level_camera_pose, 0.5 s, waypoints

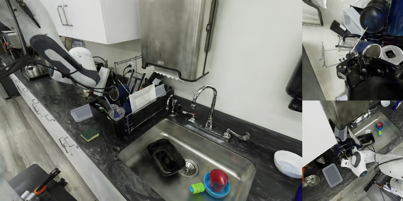R -221 371 796, 52 54 66, -33 84 -43, 15. Camera 742, -1 51 86, 100 3 0
R445593449552554566467584457015

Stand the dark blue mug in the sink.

R444593448552554566466584457000
